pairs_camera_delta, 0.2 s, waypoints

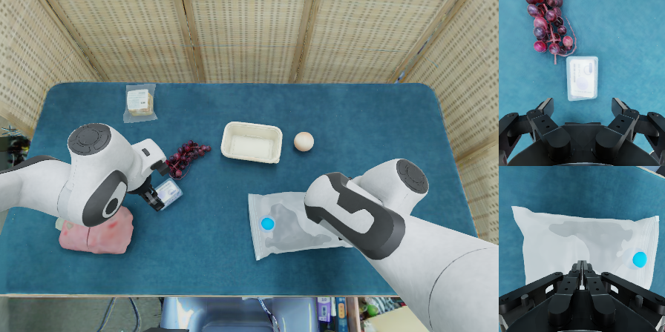R 189 138 785, -28 37 88, -94 5 -32, 1. L -273 73 793, -1 37 93, 66 70 -27, 85. Camera 860, 1 -37 -93

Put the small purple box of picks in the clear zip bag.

R: position x=-3 y=+3 z=+16 rotation rx=-0.9 ry=+0.2 rz=+0.0 grip=-1 | L: position x=-2 y=+1 z=-1 rotation rx=+0.1 ry=-0.3 rz=-0.2 grip=+1
